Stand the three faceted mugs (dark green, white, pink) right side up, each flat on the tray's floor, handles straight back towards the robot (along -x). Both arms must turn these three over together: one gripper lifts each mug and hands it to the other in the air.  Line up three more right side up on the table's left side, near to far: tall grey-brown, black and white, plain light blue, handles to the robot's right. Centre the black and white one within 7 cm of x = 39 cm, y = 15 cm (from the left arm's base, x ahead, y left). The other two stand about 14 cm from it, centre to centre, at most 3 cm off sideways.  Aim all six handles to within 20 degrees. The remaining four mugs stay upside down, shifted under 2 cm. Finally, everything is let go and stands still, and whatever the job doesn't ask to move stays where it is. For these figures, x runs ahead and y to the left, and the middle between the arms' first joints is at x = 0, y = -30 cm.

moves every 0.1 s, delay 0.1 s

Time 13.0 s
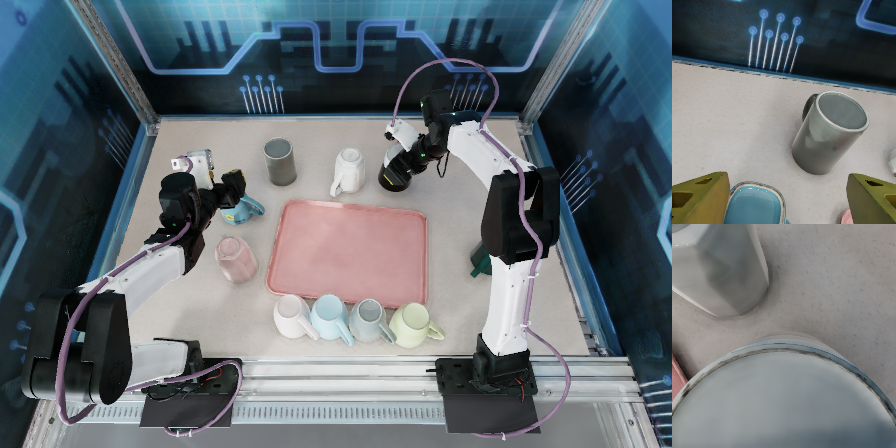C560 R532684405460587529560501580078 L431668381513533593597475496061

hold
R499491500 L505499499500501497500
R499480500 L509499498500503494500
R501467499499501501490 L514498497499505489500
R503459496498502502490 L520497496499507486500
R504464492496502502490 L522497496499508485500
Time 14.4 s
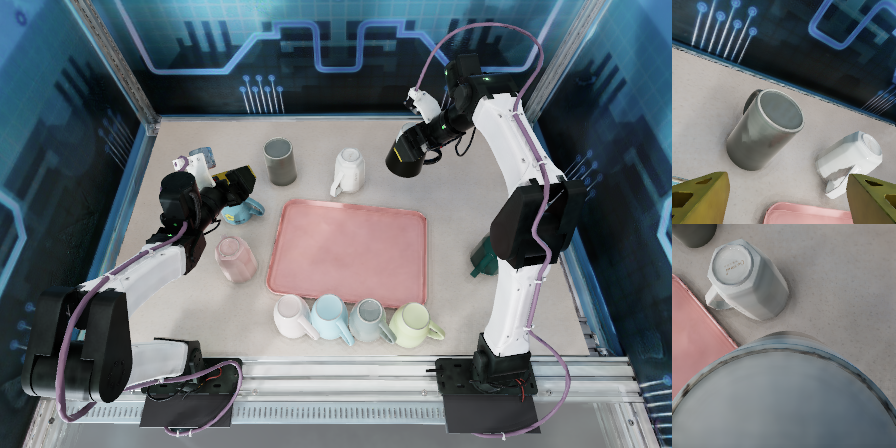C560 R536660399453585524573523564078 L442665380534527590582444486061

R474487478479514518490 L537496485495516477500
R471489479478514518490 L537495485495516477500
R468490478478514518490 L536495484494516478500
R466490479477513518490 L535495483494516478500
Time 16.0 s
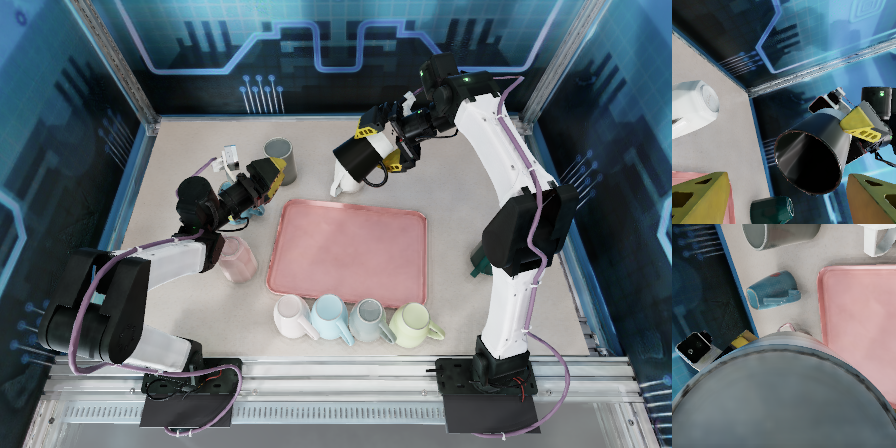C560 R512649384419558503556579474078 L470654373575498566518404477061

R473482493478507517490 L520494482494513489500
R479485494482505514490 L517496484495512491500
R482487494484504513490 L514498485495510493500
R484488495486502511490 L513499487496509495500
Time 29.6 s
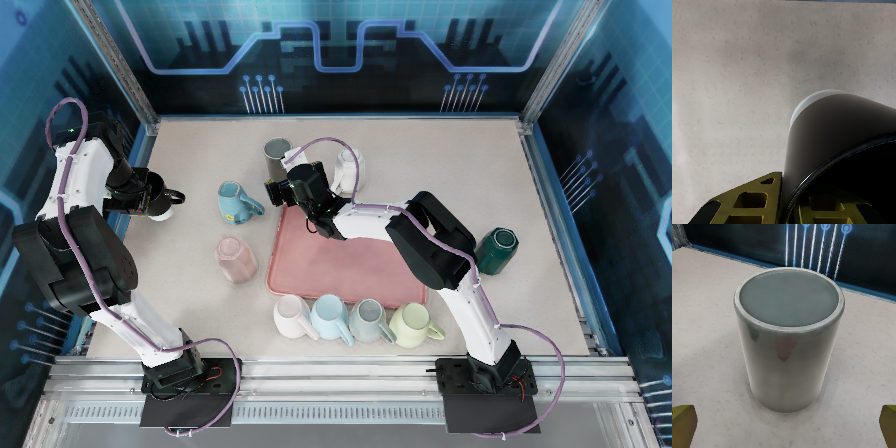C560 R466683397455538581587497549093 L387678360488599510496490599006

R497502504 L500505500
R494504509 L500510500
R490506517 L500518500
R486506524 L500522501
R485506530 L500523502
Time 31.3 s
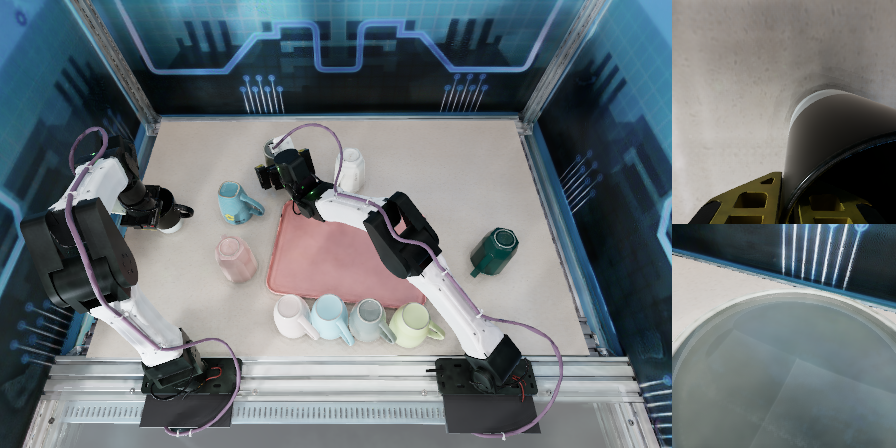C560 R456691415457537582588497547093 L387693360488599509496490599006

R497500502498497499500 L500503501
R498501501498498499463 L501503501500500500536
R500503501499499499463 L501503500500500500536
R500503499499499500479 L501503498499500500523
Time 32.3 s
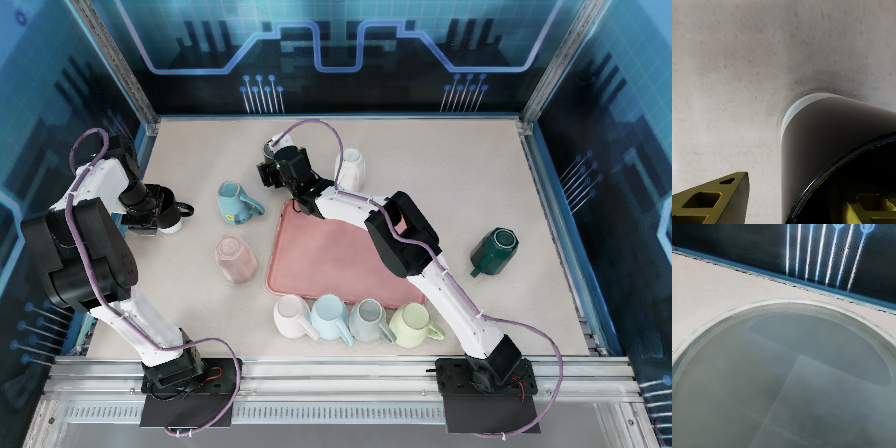C560 R456690416455538581587498549079 L387694361487598512496488599040

R500458499 L503485496
R500450499 L502482496
R502436497501501506490 L501477498
R503422496502502512490 L501473499
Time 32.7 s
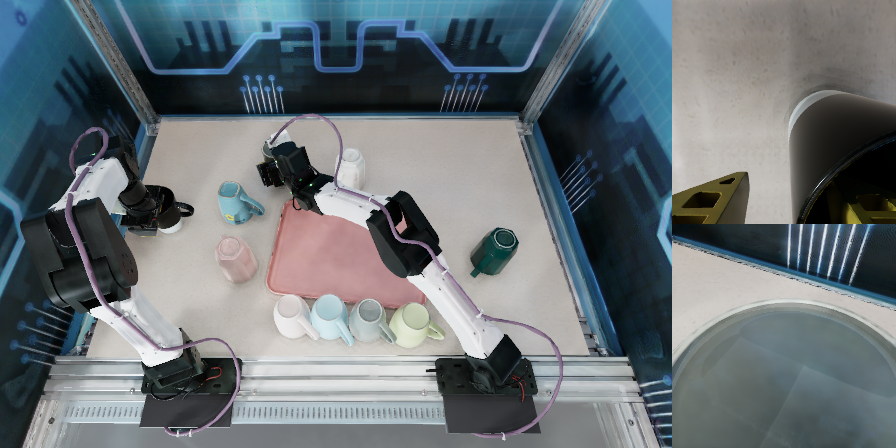C560 R455690416456543579587496550079 L387693360488599510496490599040

R503423497503503512490 L501475500
R501424500506503513490 L501479499
R499424503509503513490 L501482499
R498424505510503513490 L501483499
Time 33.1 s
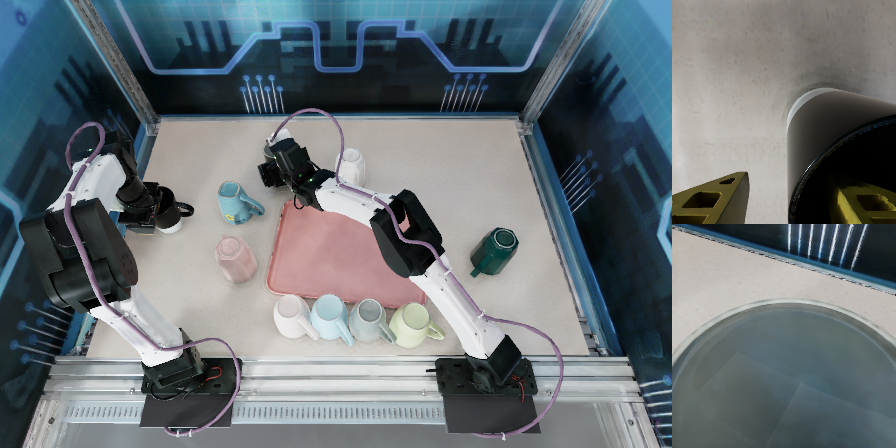C560 R457690414457549576587499550079 L387691360488599509496490599040

R498424505511502513490 L500483500
R498424505511502513490 L500483500
R498425505511502513490 L500484501
R498429505511502512490 L500487500
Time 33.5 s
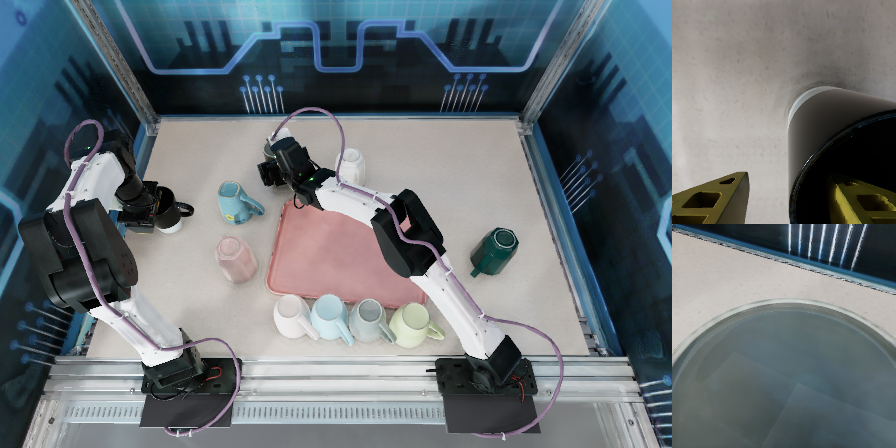C560 R457687414456549576587501550079 L387689360488599509496491599040

R499431504510502512490 L501489499
R502439500507504518490 L503480499
R505450496503505523490 L504469499500501499500
R507465493499506526490 L514463500502504495500
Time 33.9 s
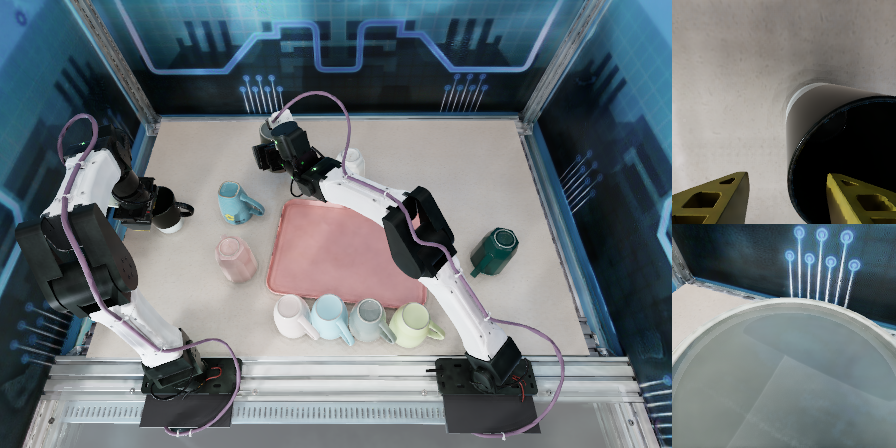C560 R458670413453539579587508548079 L388684360488599510496489599040

R507473492498505528490 L525463499503508491500
R503479496500504522490 L526479496501508490500
R502478496500503524490 L534485499502511486500
R502474494501504527490 L538488501503513484500
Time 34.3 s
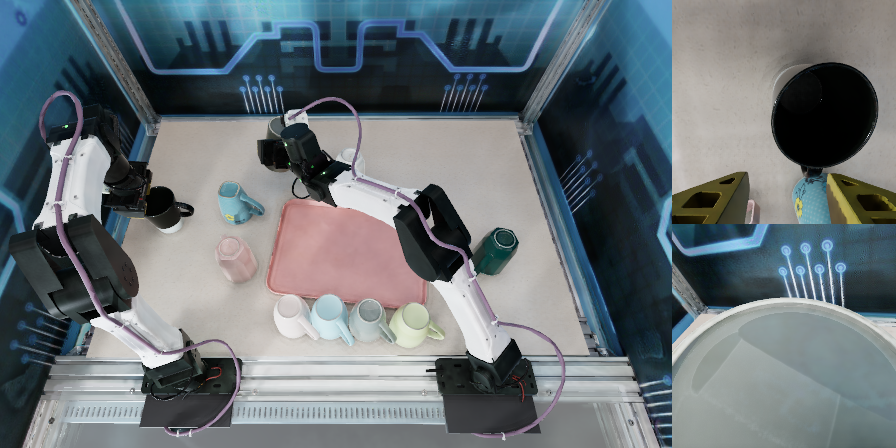C560 R462666410452534581587528540079 L391672360491598515498485599040

R505472490500504530490 L544485504505515481520
R505468490501505533490 L548481507507517480520
R505465490502504534490 L549480507508517480511
R505464489502504535490 L550482507508518479500
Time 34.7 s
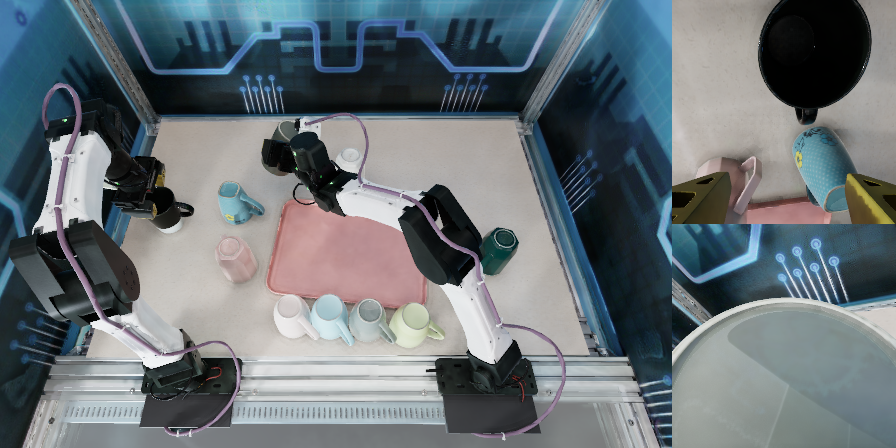C560 R467666407450528582581549533079 L401668361506598518507481598060

R506466487502504535490 L550483506508518479500
R506466485501504535490 L550482507509518478500
R506467484501504534490 L550481507509518478500
R507467484501504534490 L550480507510518478500
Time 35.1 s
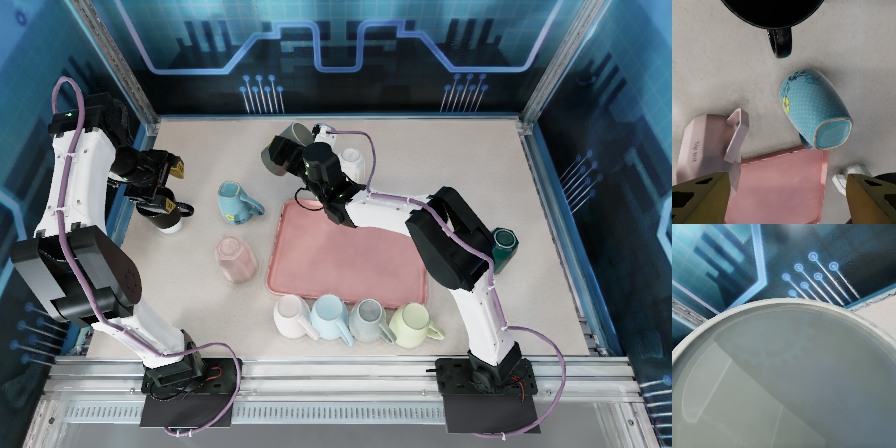C560 R472664403449518584566571525079 L413663363524595522516474595060

R508468483502505534490 L550479507510517478500
R508469482502505534490 L550479506510517477500
R508470480501505534490 L549478506510517477500
R509471480501505534490 L548478506510517477500
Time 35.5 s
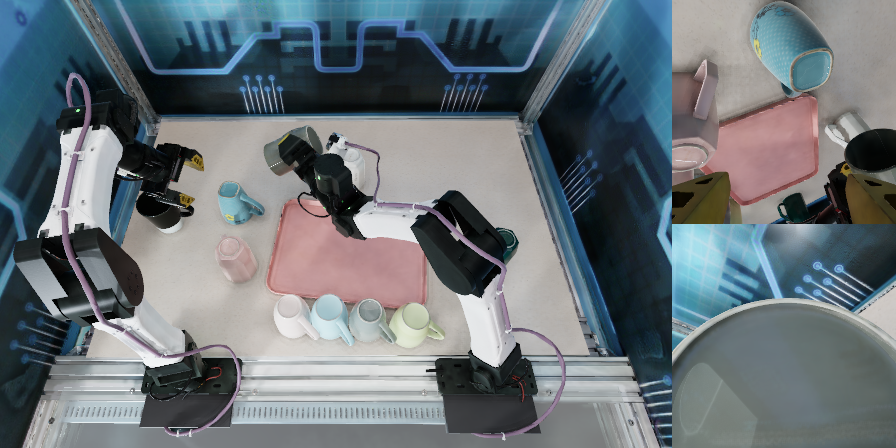C560 R477661398450507586544588518079 L425659364542588523524464590060

R511471480501505534490 L548478506510517478500
R513471481501505534490 L548479506510518477500
R513472480501505534490 L547479507509518477500
R514474480500505534490 L546480507509517477500
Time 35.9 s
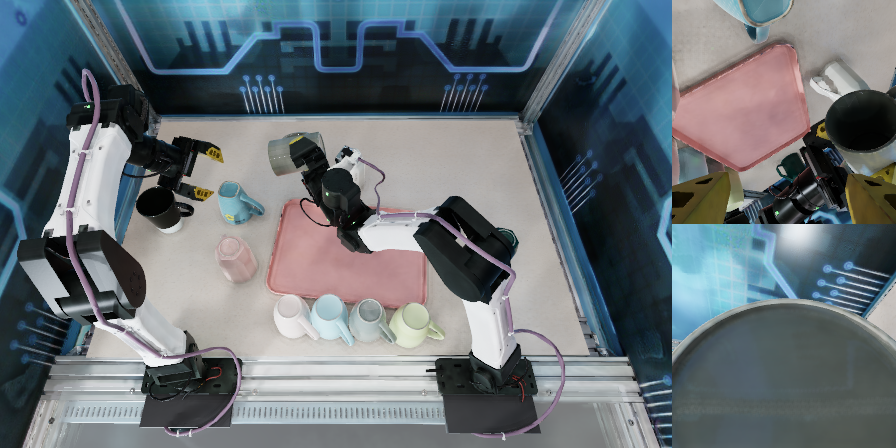C560 R481659392454497589518598512079 L436653365558578523529453583060

R512475479500504532490 L544483508508516477500
R511477481501503529490 L540489508506515478500
R509480484501503525490 L532492510505513481500
R508483486501503522490 L528493511506511483500
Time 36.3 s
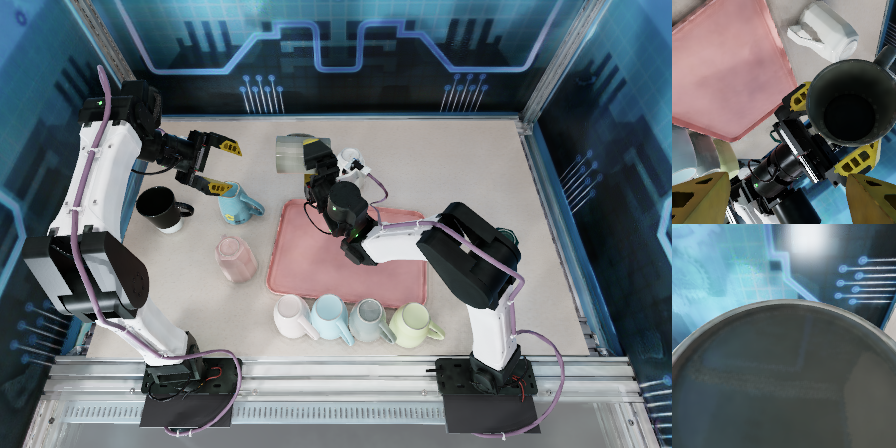C560 R485656387460488591492599509079 L447647364572567519532444577060

R506486486501502519490 L524493511506510484500
R505489487501501516490 L522494510506509485500
R503490488501501514490 L520495511505509486500
R502492490501501511490 L517497512505507488500
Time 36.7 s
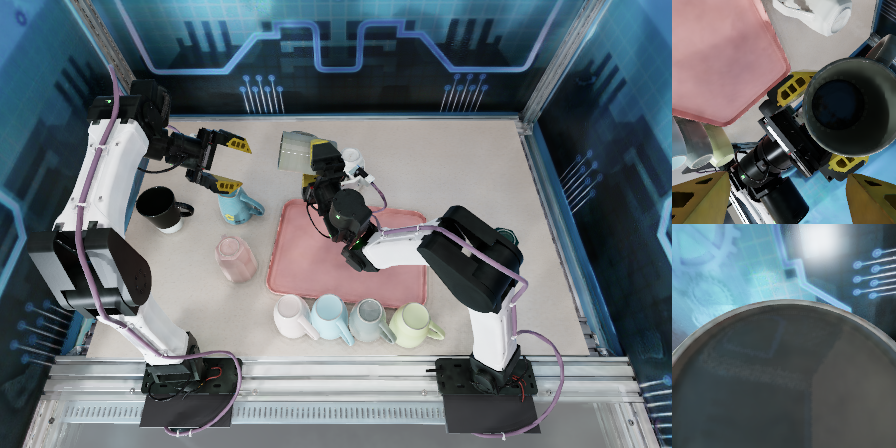C560 R487653384465483592475597508079 L452645364578560516532440574060

R501493490501501510490 L516497512505507489500
R501494489501500510490 L516497511505507489500
R501495489501500510490 L517497512506507488500
R500496490501500507490 L515498512505507489500
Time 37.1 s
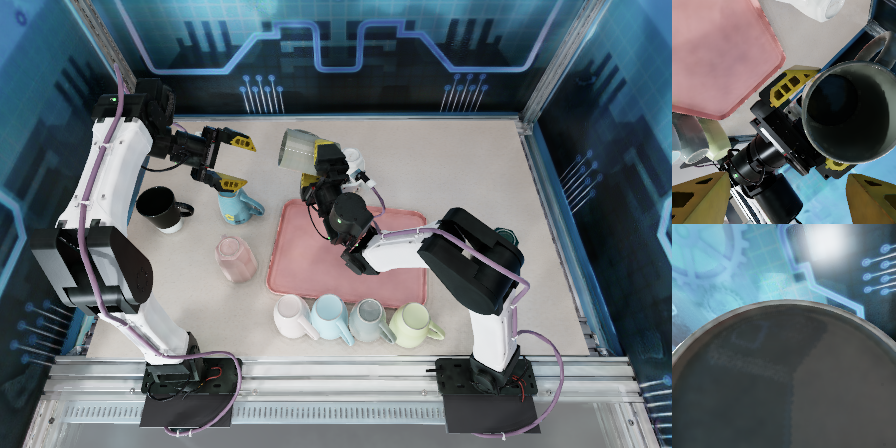C560 R488652382468481593466594508079 L455644364581557514532438572060

R499497492501500505490 L512500512505506490500
R498498494501499503490 L510501512504505491500
R498500494 L509501511504504491500
R497501495 L508501511504504492500
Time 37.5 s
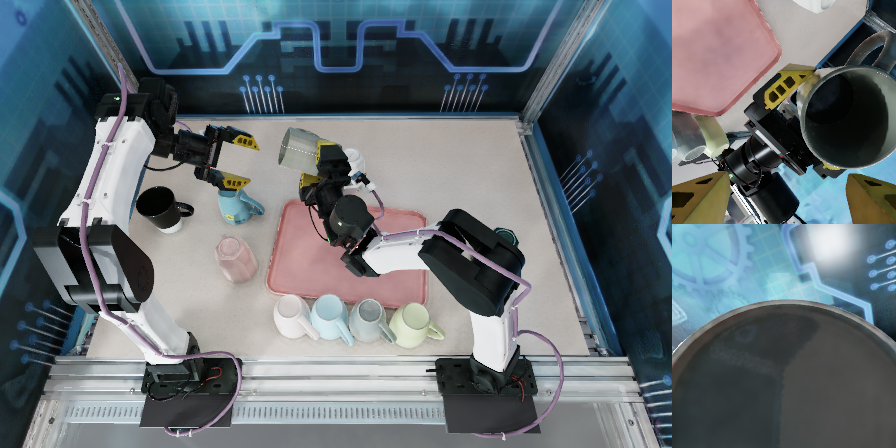C560 R488651381470479593461592508079 L456643364582555513531437571060

R497502495 L508502511504504492500
R496501496 L507502510503504493500
R497502497 L506500506502503494500
R498503498 L504498502502502496500
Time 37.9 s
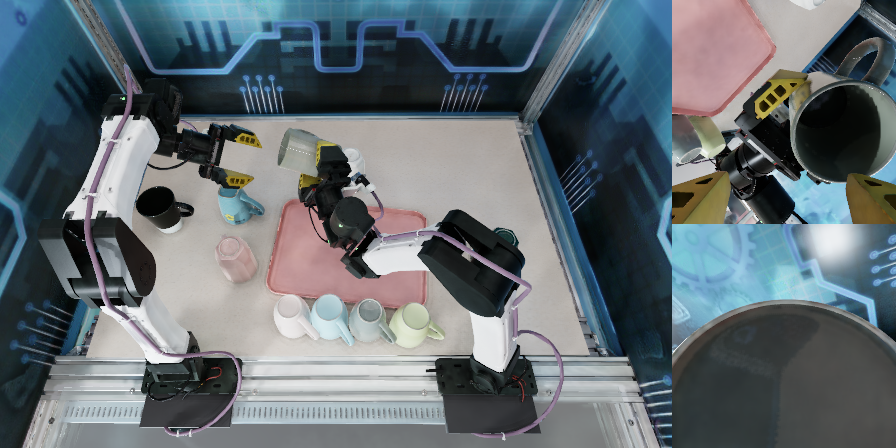C560 R488651380469478593460591508079 L457644367585551512530434569060

R499504500 L502497500
R499505501
R499504501
R499504501
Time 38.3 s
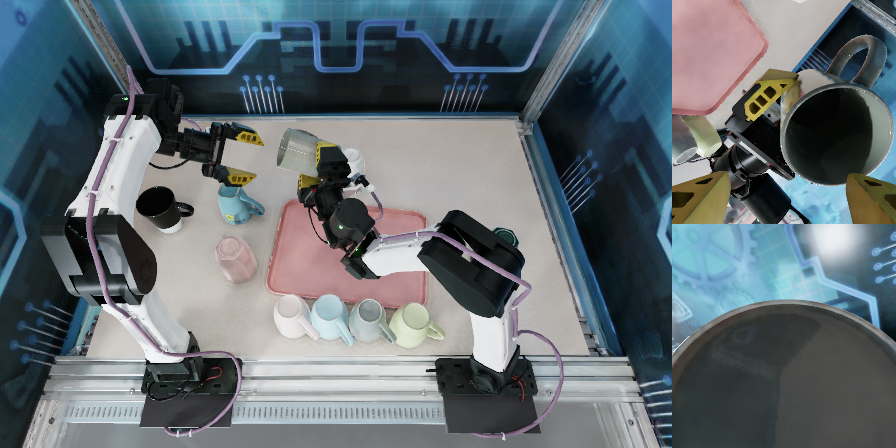C560 R488650380469477592459591509079 L458643367587548511529431567060

R499504501
R499504501
R499504501
R499504501
R499504501
R499504501
R499504501
R499504501 L505503499
R499504501 L510506500
R499504501 L519510500500500503500
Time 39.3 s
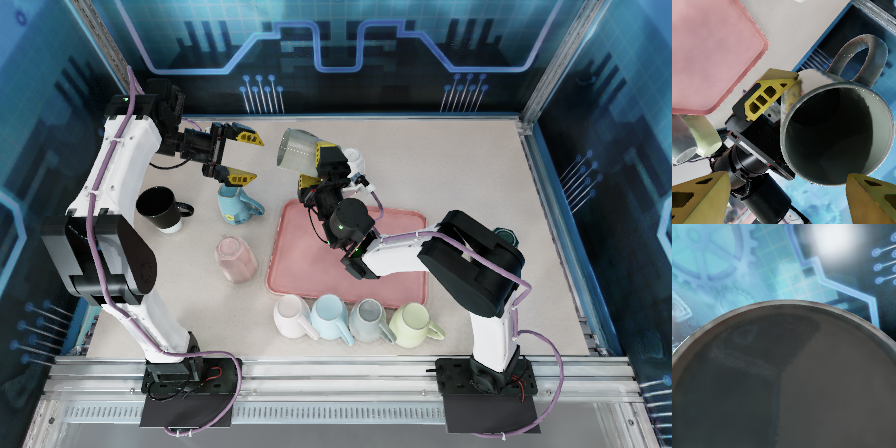C560 R488650380469477592460591509079 L459644367587548511529432567060

R499503501 L523509500502499504500
R499503501 L517504502504498504500
R499503501 L512501504505497503500
R499503501 L509500507505496503500
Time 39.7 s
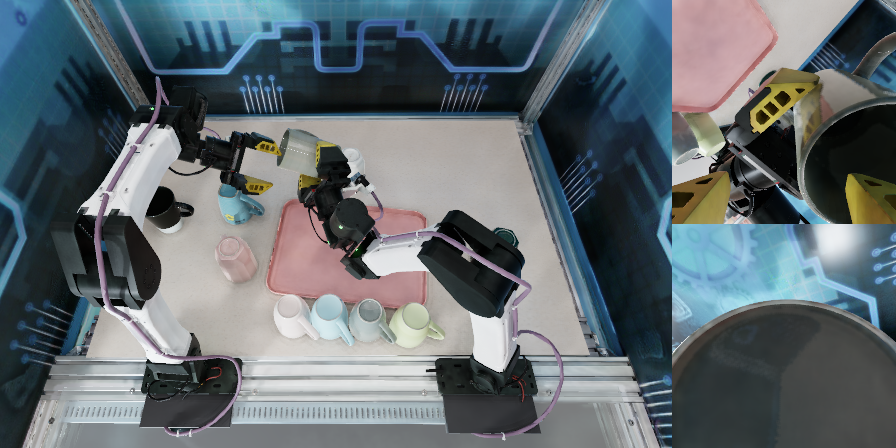C560 R488650380469477592460591509079 L466649366587549507532434568060

R499503500 L510502507504497503500
R500501500 L507501505504497503500
L505499505504497503500
L504500505503496503500
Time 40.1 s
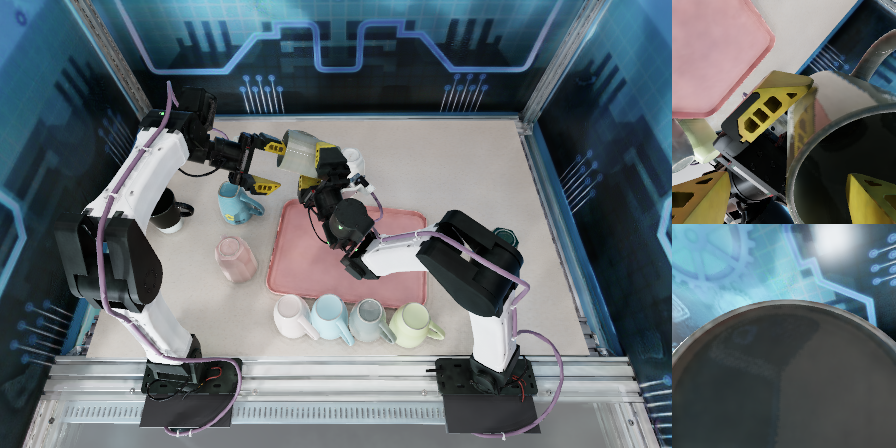C560 R488651380469478592460591509079 L470651367587549507532433567060

L505499504504497502500
L505499504504497502500
L504498504504497502500
L505497504504497502500
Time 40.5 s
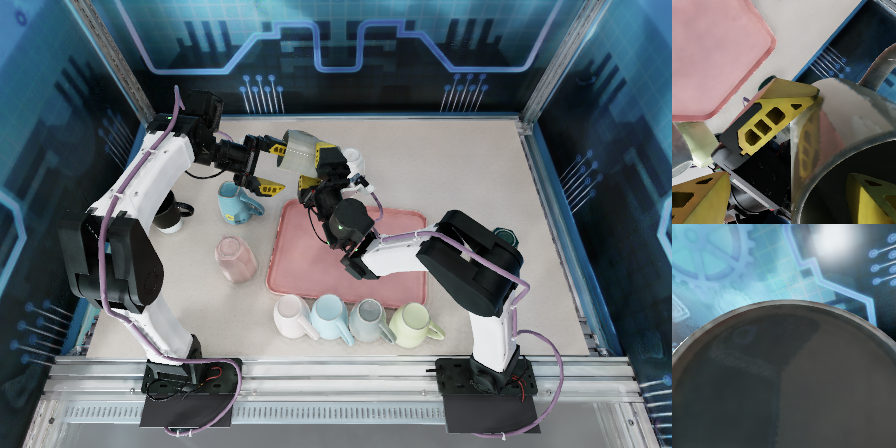C560 R488651380469478592460591509079 L472652367587549507532434568060

L504497504504497502500
L501496503504497502500
L499494504504497502500
L498494503504497502500
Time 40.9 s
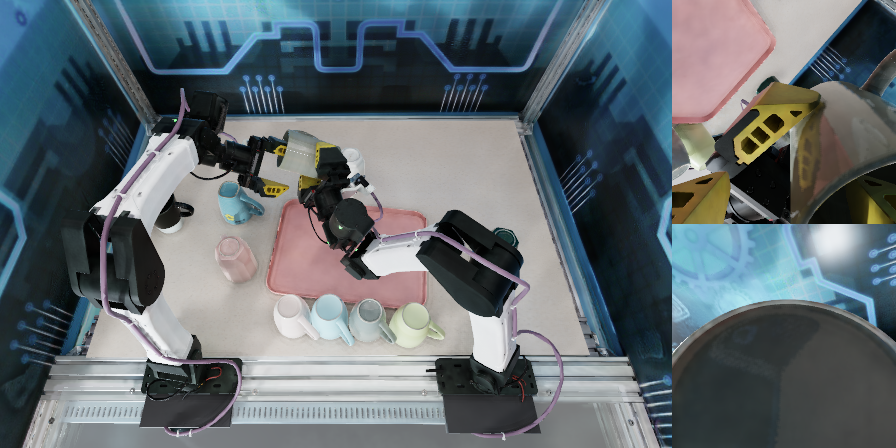C560 R488651380469478592460591509079 L474653367587549507532434568060

L498494503504497503500
L498494503504497503460
L498494502504498502460
L499496501502499501460
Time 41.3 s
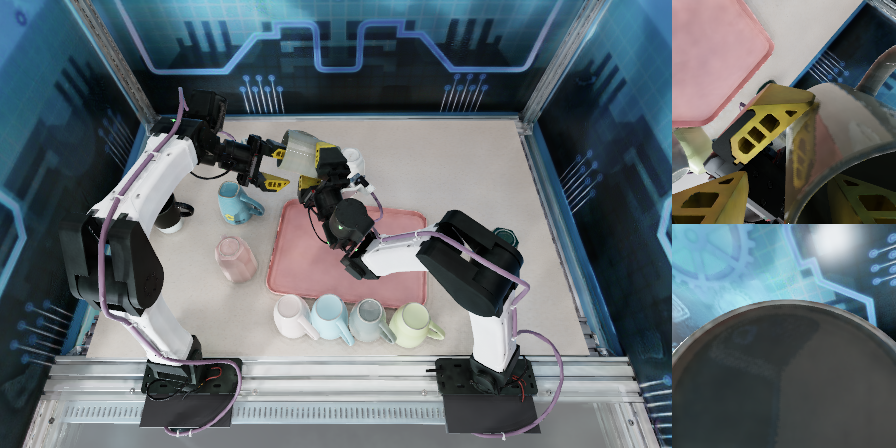C560 R488651380469478592460591509079 L473652368586550510532433567031

L499499501501499501479
L500500501501500500489
L500499503506502500491
L500498503507503500491
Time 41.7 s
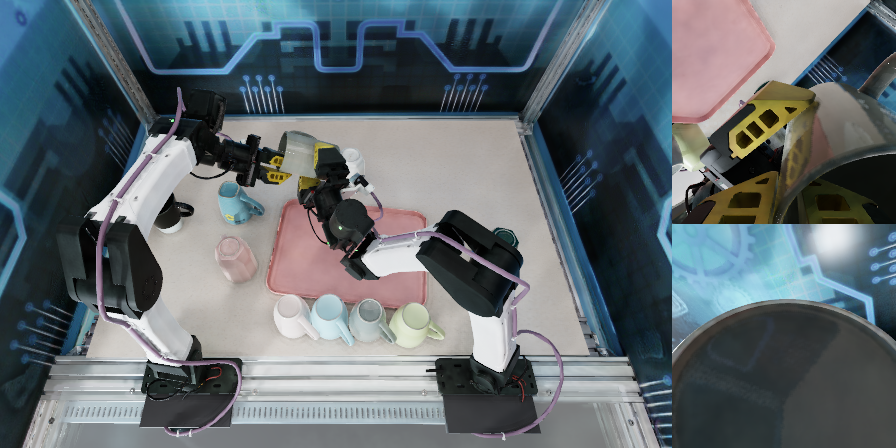C560 R487651380468478592462592509079 L473652367585551510530436571010

L500498503507503500492
L500498503507503500492
L500498503507503500492
L500498503507503500492
L500498503507503500492
L500498503507503500492
L500498502506502500492
L500498502506502500492
L500499502506502500492
L500499502506502500492
L501498502506502500492
L501498503506502500492
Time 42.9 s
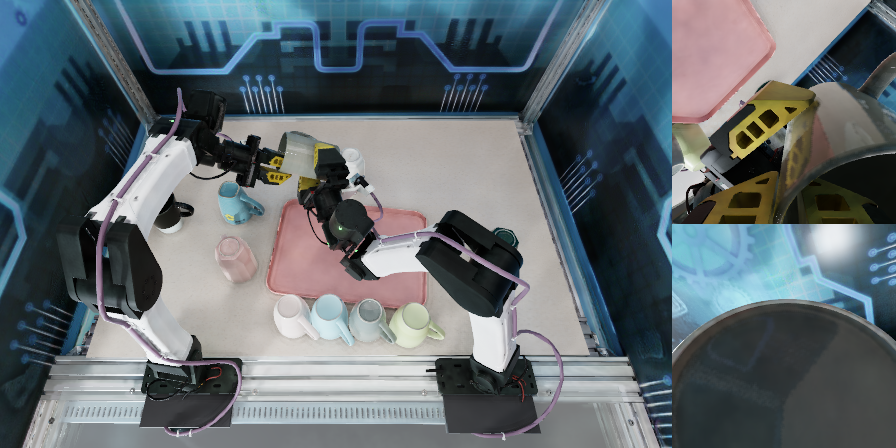C560 R487651379468478592462592509079 L473652367585551510530436571010

L500498503506502500492
L500498503506502500492
R499499500500500501515 L500497503506502501492
R499499500500500501515 L501497503506502501492
R499500501500500500512 L501496502503501500494
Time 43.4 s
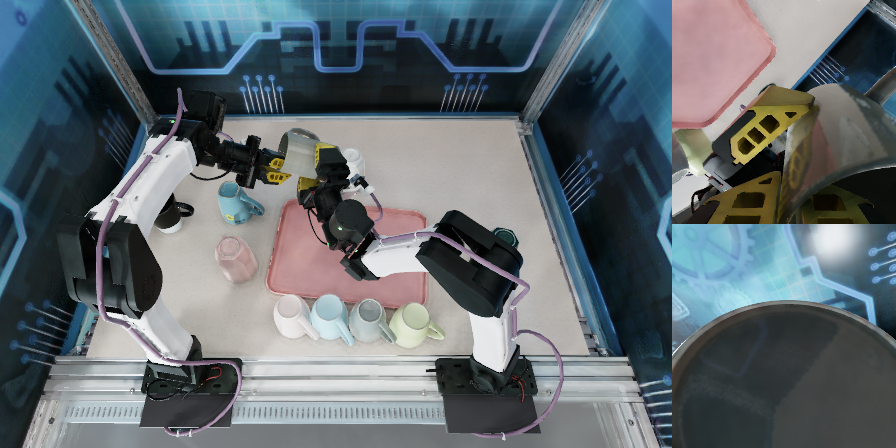C560 R487651379469478592458591508086 L473653369584552512534431564007

R499501501502501494500 L502495493489497496495
R499501501502502493500 L502496489482495495495
R499501501502502493500 L502497489481495495495
R501503494502502493500 L500495495481495495495
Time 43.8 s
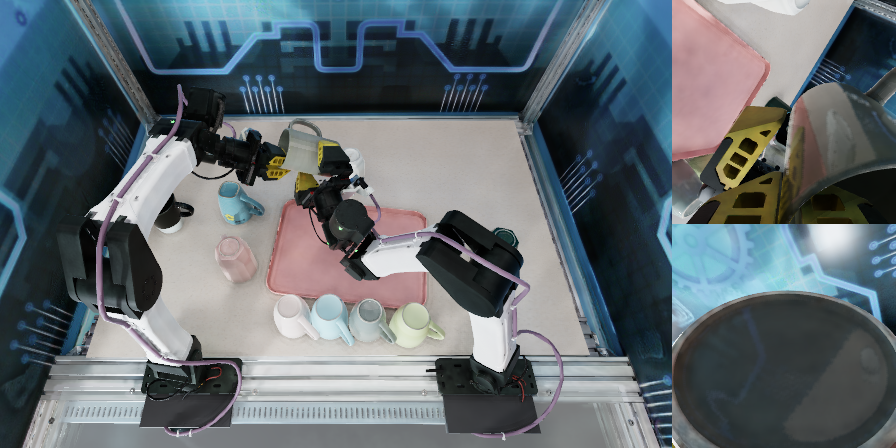C560 R487651379469477592455589507093 L472653371584553516538424553006

R503506487502501493500 L498494502482495495495
R508509477501501495500 L494491515484495496495
R512512466500501496500 L490492528485495496495
R513517462499500492500 L477499527489496501495
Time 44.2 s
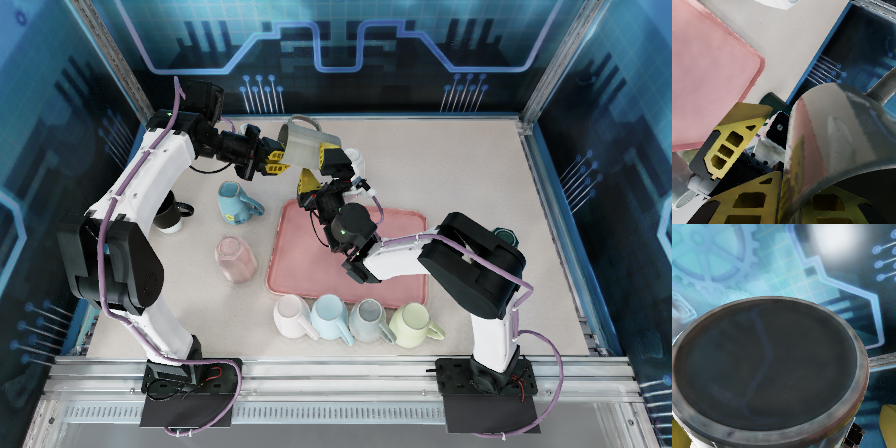C560 R489651376470477592457590509093 L472649373584552515536425555007

R513522463498500488500 L467503518493498505495
R512523476498501482500 L460506500496499510495
R509524486497501477500 L457508489499500513495
R506527495495500473500 L456512482500501516495
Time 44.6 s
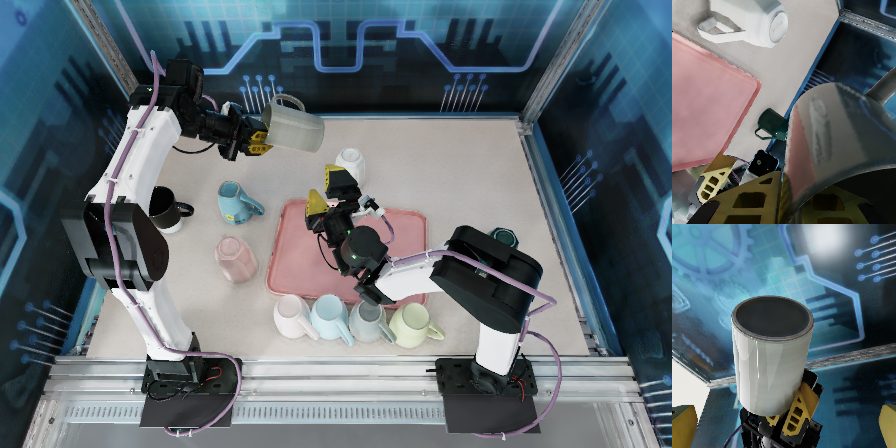C560 R492654367467480592465593507093 L462646381582554520540422548007

R503535499493499468500 L454511478502501518495
R501542501491498465500 L453504476505502518495
R499547502490497463500 L453497473507502518495
R500549503490496462500 L454494471507502517495
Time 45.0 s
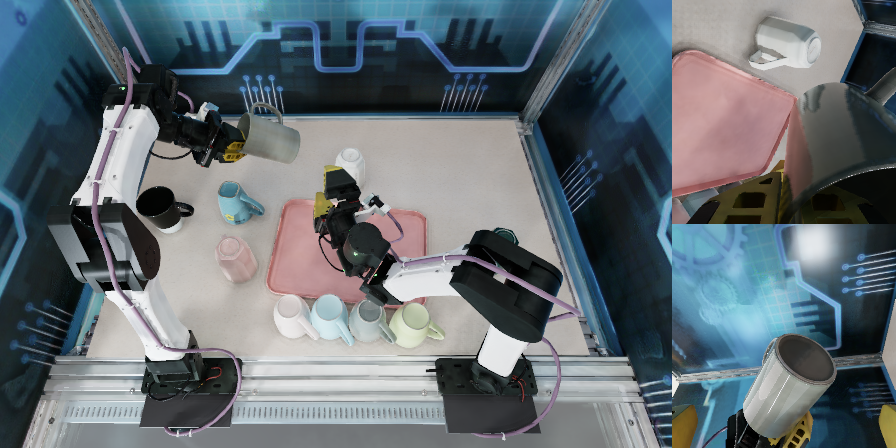C560 R494654366465489593483598505093 L448649379572565524555425536007

R501547504490495463500 L455496470505502517495
R501542504491495464500 L455502469503503517495
R500538504491495466500 L455507469502503517495
R500533504491494467500 L455510468501503517495
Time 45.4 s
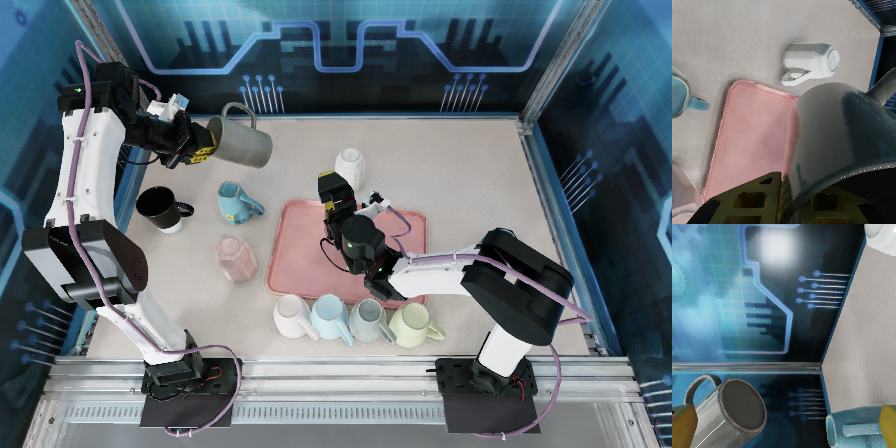C560 R495662368463506593512599498093 L433645375562571533570431517007

R501533505491494467500 L456511467501504517495
R504533505491495467500 L458512466500505517495
R505533505491495468500 L459513466500506518495
R506533504490494468500 L460516464499507518495
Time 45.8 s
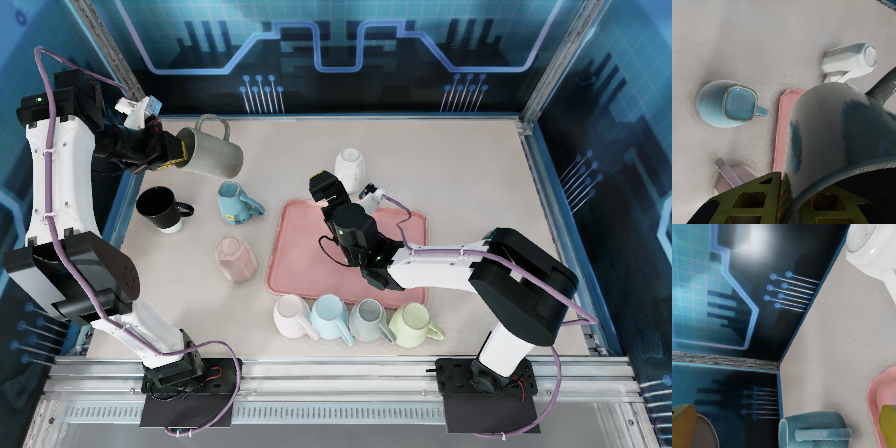C560 R495665371464520591536593494093 L418645370550577540584446500006

R507533505490494468500 L461517463498509518495
R508533506489495468500 L463519461496510517495
R509534506489495468500 L466521460495511517495
R510536507488495467500 L470524458493512516495
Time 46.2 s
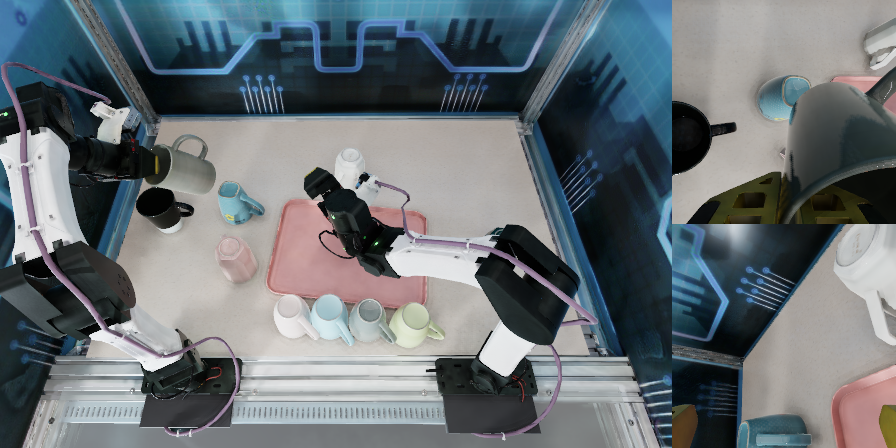C560 R495665374467532589555583491093 L404646364537582544593467483006

R511541508487495467500 L474525456492513516495
R512545508486495466500 L478526454490514515495
R513546508486495466500 L481527453489514515495
R514544508486494466500 L484528454487515514495
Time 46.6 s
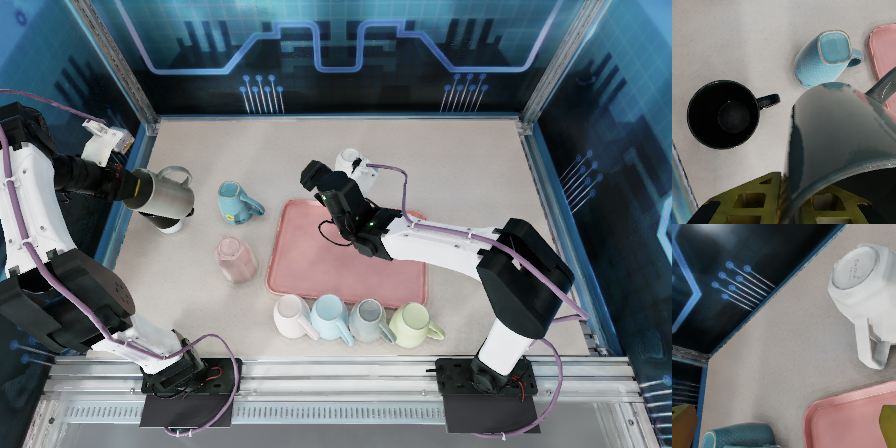C560 R495665379474544586574567489093 L394651355526587542592491461007

R515541509486495467500 L486529455485515513495
R516538510485495467500 L487529458484515511495
R518537510485495467500 L487529460482515510495
R520537510485495467500 L487528466481516509495
